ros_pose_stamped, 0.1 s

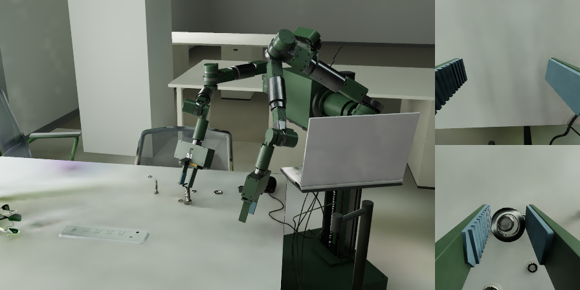R 594 128 89, 36 20 -91, 50 -87 1, 36. L 460 402 70, 27 -1 -96, -65 -74 -18, 86. Camera 1033 1675 827, -32 -88 -34, -94 34 0
right_pose: {position: {x: 0.5937, y: 0.1277, z: 0.0892}, orientation: {x: -0.945, y: -0.252, z: -0.202, w: 0.051}}
right_gripper: {position: 0.0357}
left_pose: {position: {x: 0.4600, y: 0.4020, z: 0.0703}, orientation: {x: -0.923, y: 0.361, z: -0.130, w: 0.045}}
left_gripper: {position: 0.0858}

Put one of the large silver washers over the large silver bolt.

right_pose: {position: {x: 0.5927, y: 0.1299, z: 0.0883}, orientation: {x: -0.945, y: -0.250, z: -0.204, w: 0.053}}
right_gripper: {position: 0.0252}
